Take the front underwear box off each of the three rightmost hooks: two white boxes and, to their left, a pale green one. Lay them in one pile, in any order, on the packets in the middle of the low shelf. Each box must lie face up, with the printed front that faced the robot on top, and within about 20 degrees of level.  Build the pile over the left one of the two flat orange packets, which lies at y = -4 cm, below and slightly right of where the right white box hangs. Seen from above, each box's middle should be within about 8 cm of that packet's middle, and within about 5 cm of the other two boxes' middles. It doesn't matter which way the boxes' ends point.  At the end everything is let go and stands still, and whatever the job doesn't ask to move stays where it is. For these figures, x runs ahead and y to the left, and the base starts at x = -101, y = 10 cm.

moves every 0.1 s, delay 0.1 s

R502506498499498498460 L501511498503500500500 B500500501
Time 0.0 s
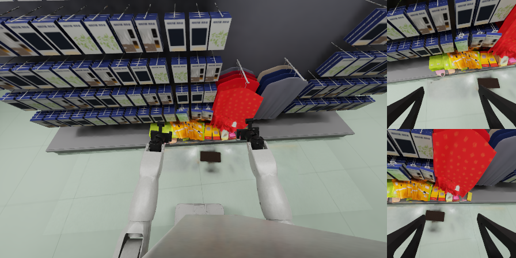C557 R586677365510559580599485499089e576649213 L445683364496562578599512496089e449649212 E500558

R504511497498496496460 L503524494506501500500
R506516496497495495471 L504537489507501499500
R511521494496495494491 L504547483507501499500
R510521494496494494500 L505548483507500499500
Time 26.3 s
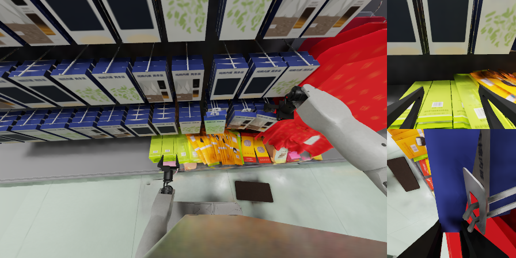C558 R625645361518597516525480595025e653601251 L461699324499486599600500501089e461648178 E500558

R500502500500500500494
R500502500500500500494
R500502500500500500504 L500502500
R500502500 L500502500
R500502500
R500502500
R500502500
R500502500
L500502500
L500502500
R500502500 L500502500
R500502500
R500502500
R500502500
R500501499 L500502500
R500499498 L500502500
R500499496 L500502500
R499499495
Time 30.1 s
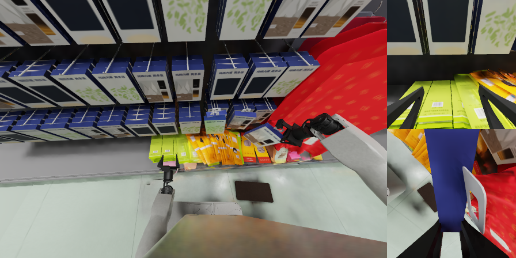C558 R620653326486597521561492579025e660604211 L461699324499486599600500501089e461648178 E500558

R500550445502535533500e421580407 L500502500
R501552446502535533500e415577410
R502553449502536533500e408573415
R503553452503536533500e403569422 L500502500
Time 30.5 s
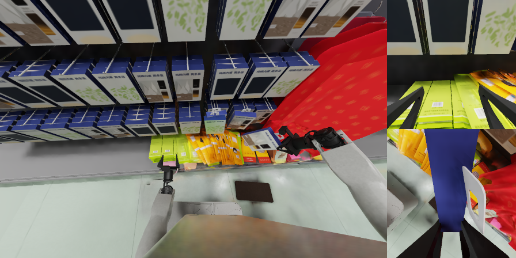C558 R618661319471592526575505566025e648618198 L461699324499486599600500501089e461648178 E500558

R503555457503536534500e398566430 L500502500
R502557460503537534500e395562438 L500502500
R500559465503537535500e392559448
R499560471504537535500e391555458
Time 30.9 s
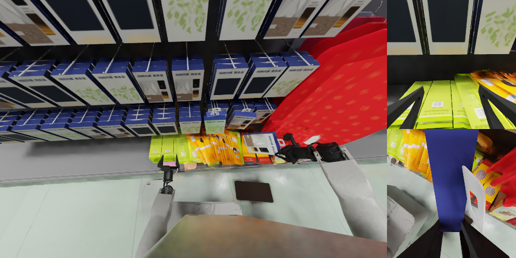C558 R618669314460585535584519550025e633630188 L461699324499486599600500501089e461648178 E500558

R497561477504537536500e390552468 L500502500
R495563482504536536500e392548478
R493565487504536536500e394544488 L500502500
R492567491504535535500e397540497 L500502500
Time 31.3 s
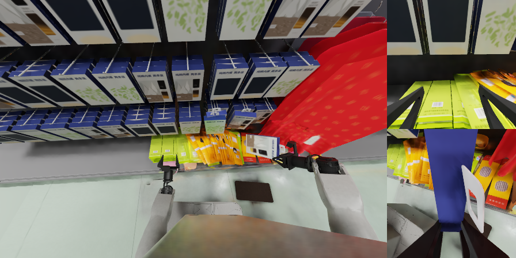C558 R619680310453575546588536531025e615639182 L461699324499486599600500501089e461648178 E500558

R490568497505534535500e402536506 L500502500
R488566502505533534500e409532514 L500502500
R487565507505531533500e417527521
R486563510505530531500e426523526 L500502500
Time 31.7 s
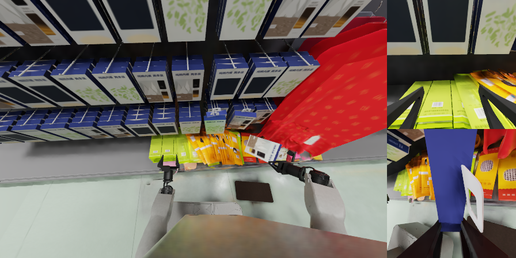C558 R619694309450561561581557510025e595646183 L461699324499486599600500501089e461648178 E500558

R486559513505527529500e437519530
R486552515505524526500e448515531 L500502500
R487543517505521522500e462511530
R490531518505516518500
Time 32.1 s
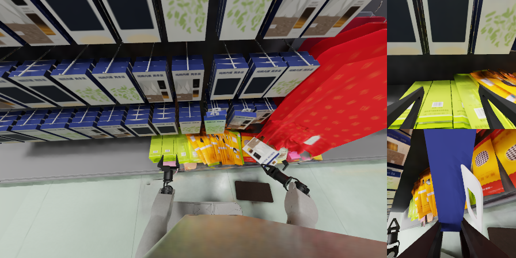C558 R615716312456544578559580489025e577651192 L461699324499486599600500501089e461648178 E500558

R495522519505514516500
R502520520505515514500
R498520525505515514500e492505528
R496522528504514515500e496504530 L500502500
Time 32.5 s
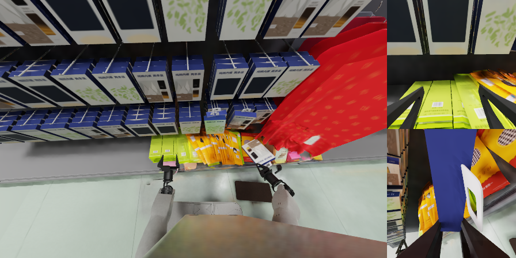C558 R616726318466532588539590482026e570653203 L461699324499486599600500501089e461648178 E500558

R496522530504513515500
R498519535504514514500
R500507528504510509500
R498504527504507507500e505501522
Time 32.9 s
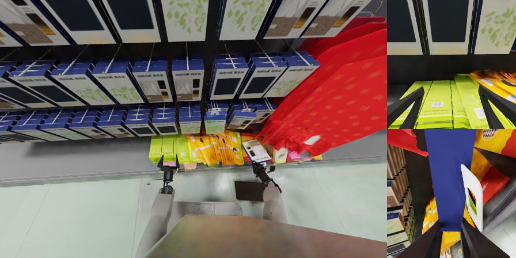C558 R613735327476525594519596479026e569653215 L461699324499486599600500501089e461648178 E500558

R501506523504507507500e508501520
R504512518502507507500
R505506518502506505500 L500502500
R505499517503505503500
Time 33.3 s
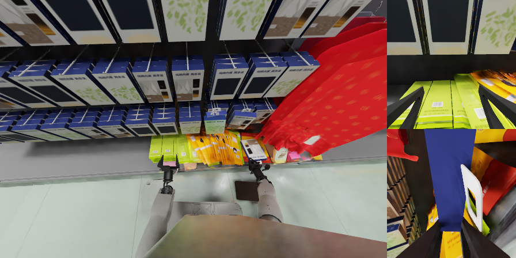C558 R612740333482522596508597479026e570652222 L461699324499486599600500501089e461648178 E500558

R504497515503504503500
R504499512503504503500
R503501510503503503500e507501507
R503500511503503502500e508501507
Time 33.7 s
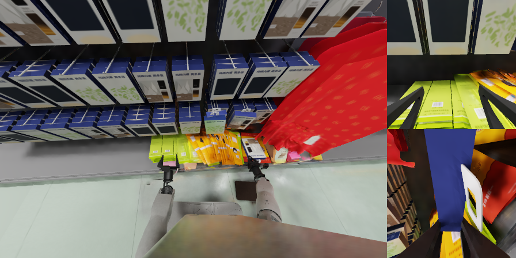C558 R611741336485520597502598480026e571652227 L461699324499486599600500501089e461648178 E500558

R506499511502503501500 L500502500
R506498511502504502500
R504498510502503502500
R503497507 L500502499
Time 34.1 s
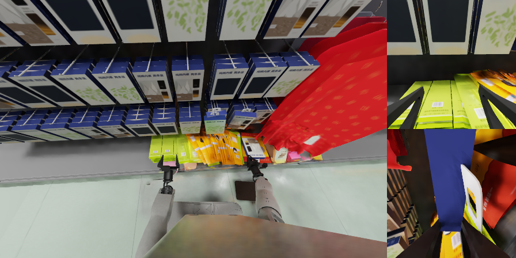C558 R612742339487519597499598480026e572651229 L461699324499486599600500501089e461648178 E500558

R503497505
R504497503 L500502500
R504497503 L500502500
R504497504
R504497504
R504497503 L500502500
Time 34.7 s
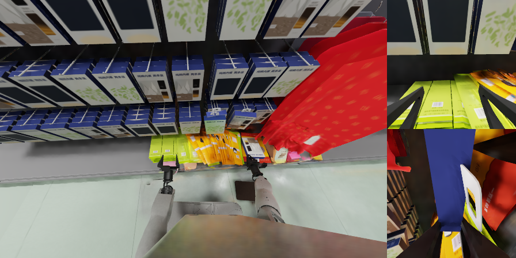C558 R612742340488519597499598481026e572651230 L461699324499486599600500501089e461648178 E500558

R503498502
hold
L500502500
hold
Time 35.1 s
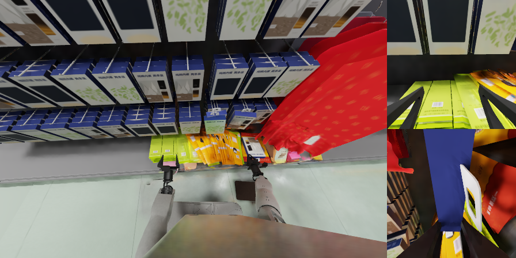C558 R612741340488518598499598482025e573651231 L461699324499486599600500501089e461648178 E500558

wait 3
R500507502
R500511503 L500502500
R500510504
R500508504
R498509503
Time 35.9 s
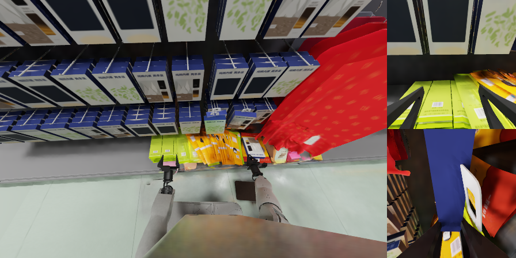C558 R613744341489517598499598483025e576650234 L461699324499486599600500501089e461648178 E500558

R498510503 L500502500
R498511502
R498512502
R497513502
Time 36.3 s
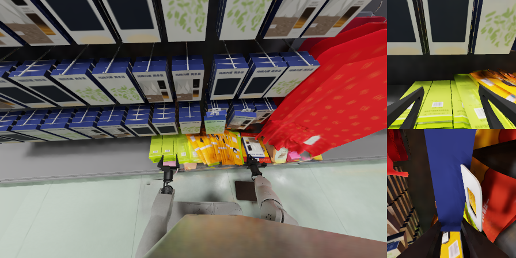C558 R614745342490515598499599485026e580649239 L461699324499486599600500501089e461648178 E500558

R497511501498498500514 L500502500
R497509500498498500514
R498507498498499500510 L500502500
R498506497
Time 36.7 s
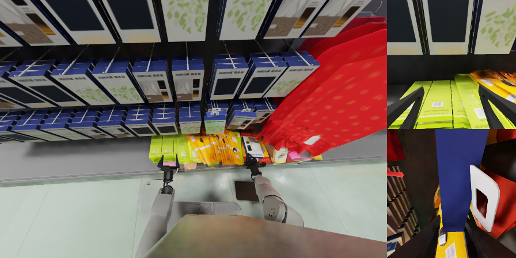C558 R614747343489516598499599484038e583647243 L461699324499486599600500501089e461648178 E500558

R496507497
R496507497
R497506498
R497505498 L500502500
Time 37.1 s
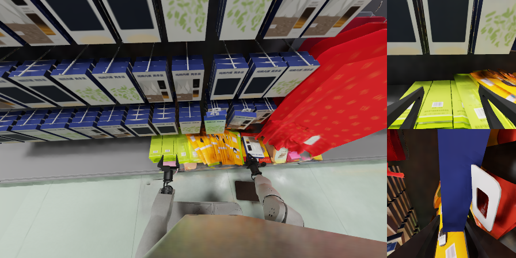C558 R614747343489516598499599484038e583647243 L461699324499486599600500501089e461648178 E500558

R499504498
R499504498
R499502500
R499502500
R500502500
R501501500
R499502500
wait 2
L500502500
R500502500
L500502500
R500499502493500499522 L500502500
R500497503486500498522 L500502500
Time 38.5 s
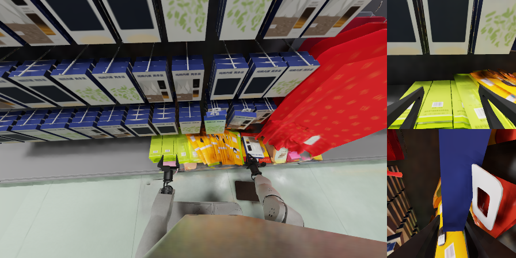C558 R614748343488521597500598479047e580648240 L461699324499486599600500501089e461648178 E500558

R499491504483500497533e457513465
R495492502481500498522e459509473
R495491505481501498518e466505484
R497490507482501498508
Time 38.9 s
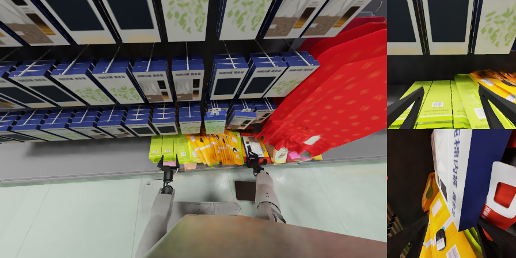C558 R614746344489546588504589454081e569651233 L461699324499486599600500501089e461648178 E500558

R498491508484500498505 L500502500
R500495507484501498500 L500502500
R499499502485501498500
R500499498486500499500e498502498
